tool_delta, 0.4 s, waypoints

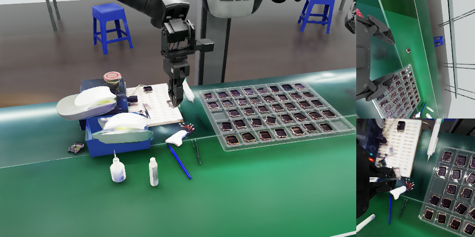R -9 558 832, -2 100 -4, 48 -2 -88, 2. L 724 403 1068, -10 59 -80, -99 2 15, 92. Camera 650, 0 60 80, 100 0 0

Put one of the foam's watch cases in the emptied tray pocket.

R614554535501502525498
